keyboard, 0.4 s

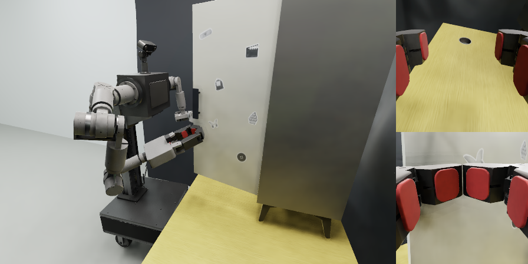R 26 301 861, 89 -33 32, 34 0 -94, 1. L 395 516 1324, 89 34 -30, -27 -12 -95, 106. Base. Head 0 34. Camera 707, 0 34 94, 100 0 0

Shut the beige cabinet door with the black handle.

R> d31 r1 w42 i1 l3 x1
